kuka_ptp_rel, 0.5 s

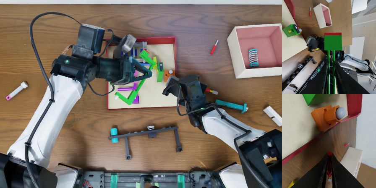R joints 25 88 33 5 23 -53, 348 -164 62, 71 -11 -70, 64 -30 70, 8. L joints -18 86 76 -44 59 -27, 293 9 283, 4 -91 -42, -20 -42 88, 16. Camera 24 27 900, 32 0 -95, 0 -100 0

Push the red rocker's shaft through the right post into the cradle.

R: PTP_REL {A1 0.17, A2 -11.46, A3 -1.50, A4 -13.43, A5 -1.13, A6 17.63}
R: GRIP(0.0)
L: PTP_REL {A1 -2.40, A2 5.14, A3 -1.54, A4 0.29, A5 -11.10, A6 37.59}
L: GRIP(0.0)
